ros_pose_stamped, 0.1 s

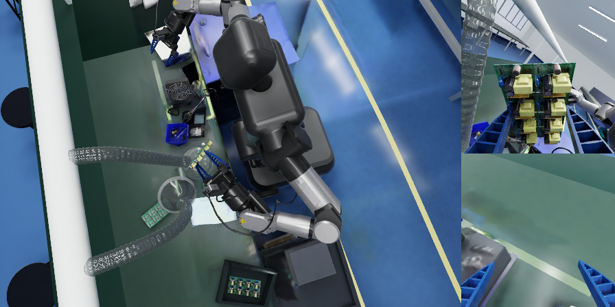R 346 -513 179, 70 39 -59, 50 -87 1, 102. L 259 138 441, 43 -90 11, -71 -26 65, 62. Camera 217 368 1385, -7 -23 -97, -96 28 0
right_pose: {position: {x: 0.3460, y: -0.5135, z: 0.1791}, orientation: {x: -0.862, y: -0.232, z: -0.437, w: 0.109}}
right_gripper: {position: 0.1022}
left_pose: {position: {x: 0.2590, y: 0.1377, z: 0.4414}, orientation: {x: 0.653, y: -0.136, z: 0.452, w: 0.592}}
left_gripper: {position: 0.0618}

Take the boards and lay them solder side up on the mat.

right_pose: {position: {x: 0.3469, y: -0.5129, z: 0.1814}, orientation: {x: -0.861, y: -0.233, z: -0.438, w: 0.111}}
left_pose: {position: {x: 0.2583, y: 0.1363, z: 0.4436}, orientation: {x: 0.651, y: -0.136, z: 0.452, w: 0.595}}
left_gripper: {position: 0.0212}
